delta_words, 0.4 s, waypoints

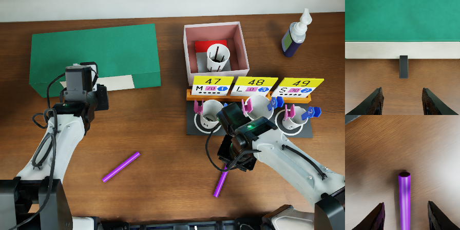R 188 847 181, 0 100 -1, 90 -1 -44, 38. L -225 784 368, -7 80 59, 99 0 13, 36. Camera 897, 1 93 36, 100 -1 0

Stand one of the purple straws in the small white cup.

R left 1 down 33 near 3 tipaway 0 close 1 L right 0 open 1
